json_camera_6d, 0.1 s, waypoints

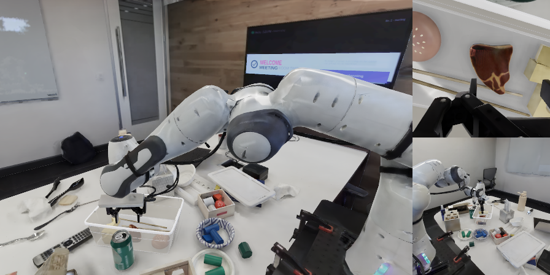R -300 319 787, -8 93 37, -99 -2 -15, 75. Camera 657, 3 -94 -35
{"arm": {"position": [-0.300, 0.319, 0.787], "rotation": [0.132, 0.376, -0.917, -0.988, -0.023, -0.152], "gripper": 0.075}}

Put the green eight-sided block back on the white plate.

{"arm": {"position": [-0.253, 0.273, 0.759], "rotation": [0.141, 0.359, -0.923, -0.988, -0.001, -0.152], "gripper": 0.074}}
